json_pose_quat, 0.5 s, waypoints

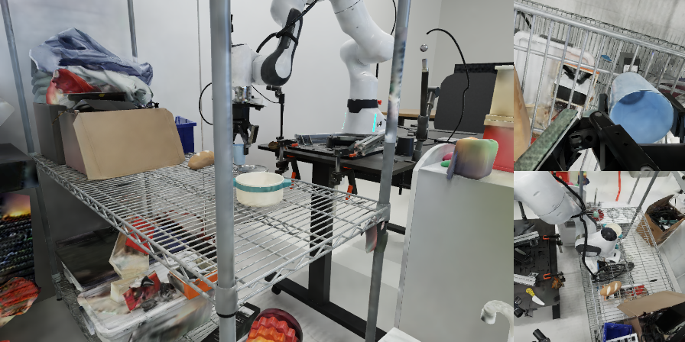R 584 -87 68, 0 0 -100, -35 94 0, 48. Camera 1252 810 293, -62 -74 -25, -77 64 0
{"arm": {"position": [0.584, -0.087, 0.068], "rotation": [0.002, 0.176, -0.984, 0.001], "gripper": 0.048}}

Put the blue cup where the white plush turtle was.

{"arm": {"position": [0.579, -0.083, 0.088], "rotation": [-0.001, 0.176, -0.984, -0.002], "gripper": 0.008}}
